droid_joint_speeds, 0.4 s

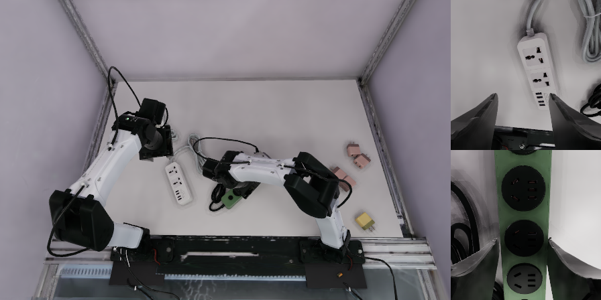R joints 61 117 82 -66 32 112, 222 -33 33, 40 -39 -83, -73 -68 -3, 46. L joints -14 81 70 -60 -8 -20, 273 250 158, 35 5 -93, 14 -99 -1, 50. Camera -152 10 945, 49 3 -87, 1 -100 -3

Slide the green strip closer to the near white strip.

[0.04, 0.04, 0.00, 0.02, 0.01, 0.06, 1.00, 0.00, 0.00, 0.00, 0.00, 0.00, 0.00, 0.42]
